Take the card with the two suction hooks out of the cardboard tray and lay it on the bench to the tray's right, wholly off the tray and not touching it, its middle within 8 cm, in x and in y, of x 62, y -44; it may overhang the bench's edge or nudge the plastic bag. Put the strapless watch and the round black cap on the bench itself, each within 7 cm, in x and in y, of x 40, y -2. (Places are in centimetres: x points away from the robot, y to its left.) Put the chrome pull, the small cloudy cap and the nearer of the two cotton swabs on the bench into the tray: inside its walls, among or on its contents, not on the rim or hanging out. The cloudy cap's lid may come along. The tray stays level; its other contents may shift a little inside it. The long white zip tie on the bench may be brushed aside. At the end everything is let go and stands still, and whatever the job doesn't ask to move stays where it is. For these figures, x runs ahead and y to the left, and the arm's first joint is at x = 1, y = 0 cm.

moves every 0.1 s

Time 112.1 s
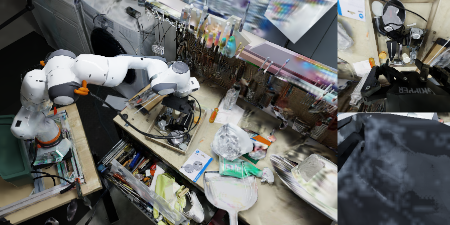C555 R513776448506599512410500544088e397676415

done
